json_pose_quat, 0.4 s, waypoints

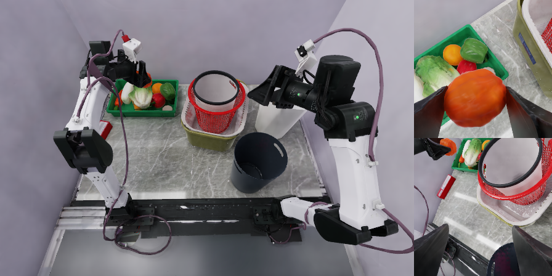R 275 -168 453, 76 56 -35, 35 -79 -50, 84. L 519 261 307, 74 -48 -47, -57 -82 -5, 75. Camera -124 6 864, 51 -2 -86, -1 -100 2
{"right": {"position": [0.275, -0.168, 0.453], "rotation": [0.322, -0.820, -0.030, -0.472], "gripper": 0.084}, "left": {"position": [0.519, 0.261, 0.307], "rotation": [0.134, 0.814, -0.267, 0.498], "gripper": 0.075}}

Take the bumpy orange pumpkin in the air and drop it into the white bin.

{"right": {"position": [0.282, -0.114, 0.456], "rotation": [0.408, -0.808, -0.065, -0.419], "gripper": 0.085}, "left": {"position": [0.482, 0.222, 0.360], "rotation": [0.133, 0.777, -0.271, 0.553], "gripper": 0.035}}
